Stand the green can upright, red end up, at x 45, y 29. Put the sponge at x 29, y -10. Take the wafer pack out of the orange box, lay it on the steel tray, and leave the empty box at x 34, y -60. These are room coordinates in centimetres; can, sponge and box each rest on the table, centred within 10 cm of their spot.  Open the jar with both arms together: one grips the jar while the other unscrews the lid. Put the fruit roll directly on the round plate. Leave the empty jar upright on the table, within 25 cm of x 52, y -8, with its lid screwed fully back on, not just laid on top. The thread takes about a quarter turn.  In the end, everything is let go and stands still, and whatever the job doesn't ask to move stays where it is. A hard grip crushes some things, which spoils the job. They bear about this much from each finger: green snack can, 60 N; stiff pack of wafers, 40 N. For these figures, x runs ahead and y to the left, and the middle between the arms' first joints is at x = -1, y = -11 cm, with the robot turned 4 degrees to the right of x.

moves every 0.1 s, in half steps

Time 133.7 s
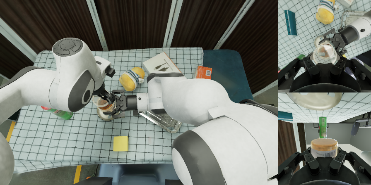C566 R449669307400500494506500400076e535566252 L453651308500600500587500450079e429541200

L504506501
L504504504
L501500504
L500498506
L501496504
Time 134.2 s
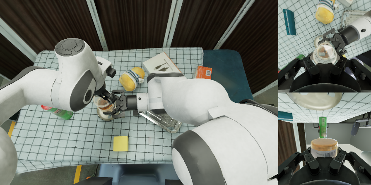C566 R449669307400500494506500400076e535566252 L454652308500600500587500450079e429541202

hold
hold
hold
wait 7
R494512497465500492490
R489520491430502485490
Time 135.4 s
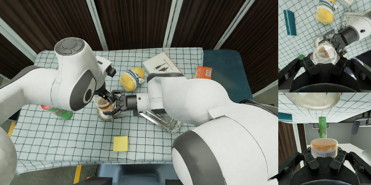C566 R449669307400501494506492400076e535566251 L454652308500600500587500450079e429541202

R485530487400504480490
R483534483387506475490
R483534480383508474490
R483534480382510472490
R483538480382514472490
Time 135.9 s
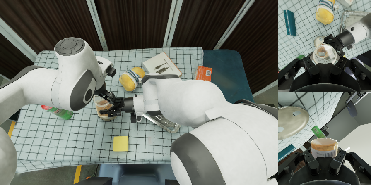C566 R446675304401510494497429430076e534566251 L454652308500600500587500450079e429541202

R482542481382516472490
R481550483383520471490
R478556485383522471490
R478560488383524474490 L499500499504502501490
R479562493383526477490 L500498494507502502490
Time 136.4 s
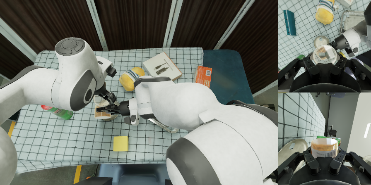C566 R442683301403522494478402498076e532567251 L454652308500600500586500450079e429541201

R484560498383528482490 L502496493511504503490
R486556505383530485490 L500496489513504504490
R488548517383530488490 L497492486514506506490
R490538527383532491490 L495488483515506507490
R491528539383532491490 L493486481518506507490
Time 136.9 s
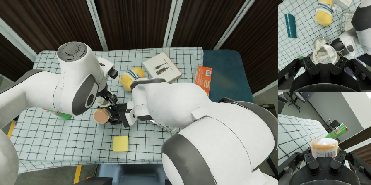C566 R440689301403525494478431569076e530570253 L456652308500600505585502448079e429541200

R494520545384532492490 L495486480520504509490
R495496555384530492490 L495486480520504509490
R496478562384530492490 L496486479518504510490
R498482547418518493490 L493488481514502509490
R501494530452508493490 L493490484511500506490
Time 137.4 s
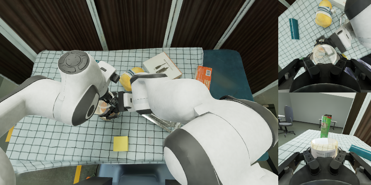C566 R439685309403523496494489599076e532571255 L456651307498599512583508445079e428541195

R504508510479502493490 L492490489508500506490
R506516500487498493490 L492492491507500504490
R513486496531488498490 L490492493507498504490
R520454495571478501490 L490494493507498504490
R526448495605474508490 L493494493504498504490
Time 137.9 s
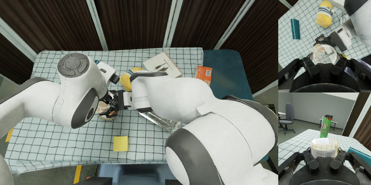C566 R439683311403523495490475596076e533571255 L456651306497599514583510446079e428541193

R530450491620470512490 L493494493
R534460481624470514490 L496496496
R536472477626470515490 L494498500
R536480477627472517490 L494500503
R534480478627474517490 L497502503
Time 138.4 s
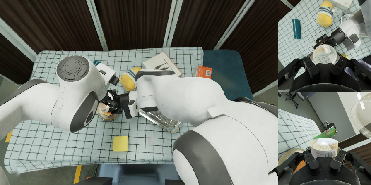C566 R443676310402517496483412544076e536567253 L455650305496599515584512446079e428542190

R534480481627476517490
R534478481628478515490
R534476481630480517490
R534476481630482517490
R527474482630484517490
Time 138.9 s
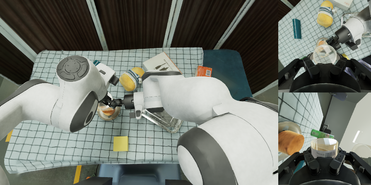C566 R446673309401509495494408461076e538567253 L455650305496599515584512446079e428542190

R521474485630486517490
R516474488631488515490
R513472488631490515490
R512472489631494515490
R513472490630496517490
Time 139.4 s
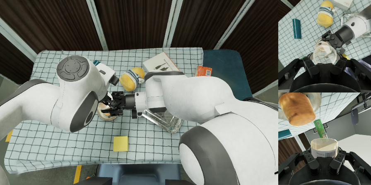C566 R447670308400502494505469405076e538567253 L455650305496599515584512446079e428542191

R514478492590498510490
R514484495551500507490
R514490495523500503490
R511490495511500500490
R511492495506500500490 L500498503
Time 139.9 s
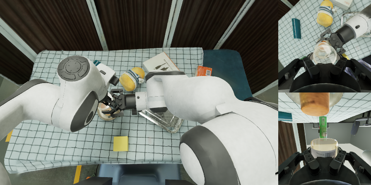C566 R447668308400500494506498400076e539567253 L455650305496599515584511446079e428542191

R510492493 L500498503
R510494493
R507496493
R503498494
R501500496
